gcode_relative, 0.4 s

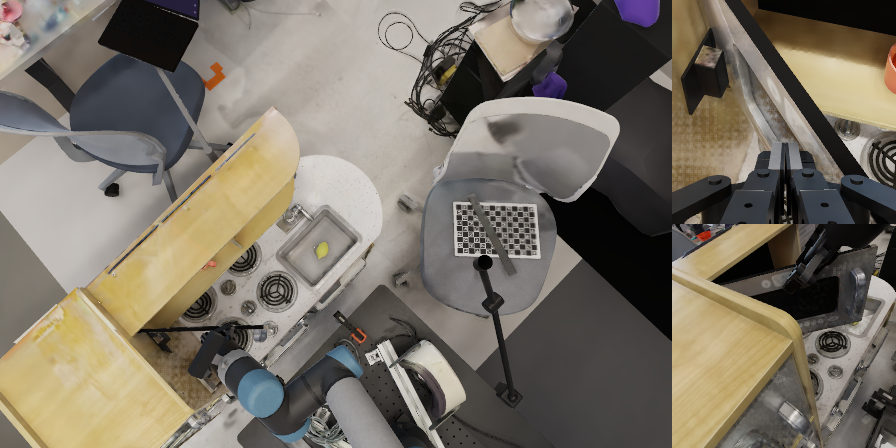R 541 145 395, 63 21 -74, 32 -95 0, 1. Camera 363 -111 1483, 16 -14 -98, -69 -73 -1

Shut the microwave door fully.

G91 G1 X19.2 Y-9.6 Z-1.8 A-0.1 B-0.7 C-3.0 S0.0
